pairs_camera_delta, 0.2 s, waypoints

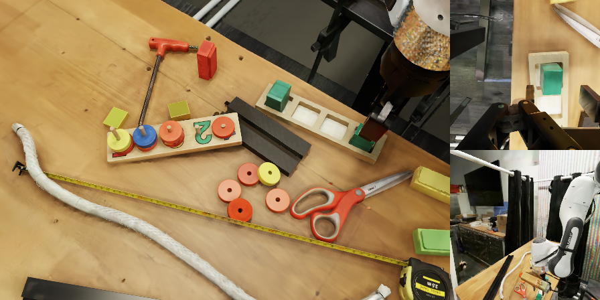R 222 -42 566, -1 45 89, -56 74 -38, 48. Camera 555, 0 -46 -89

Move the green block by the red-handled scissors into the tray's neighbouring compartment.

position x=+1 y=+3 z=+2 rotation rx=-0.5 ry=+0.5 rz=-0.3 grip=+1
